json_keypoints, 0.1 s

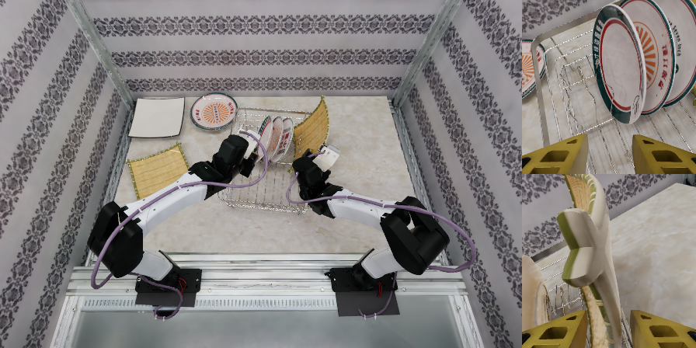R 366 -170 160, 92 -24 -31, -35 -86 -36, 27. L 356 56 194, 76 -30 -58, -47 -87 -17, 27. Camera -159 6 956, 50 1 -87, 0 -100 -1
{"right": {"points": [255.8, -140.8, 197.6, 374.2, -149.8, 168.5, 357.9, -190.0, 151.7]}, "left": {"points": [264.6, 91.5, 263.6, 345.1, 35.8, 190.4, 366.9, 76.3, 198.4]}}

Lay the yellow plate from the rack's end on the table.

{"right": {"points": [255.9, -140.7, 197.7, 374.2, -149.9, 168.5, 357.8, -190.0, 151.7]}, "left": {"points": [267.3, 78.7, 249.8, 340.4, 17.3, 173.5, 364.6, 56.7, 179.2]}}
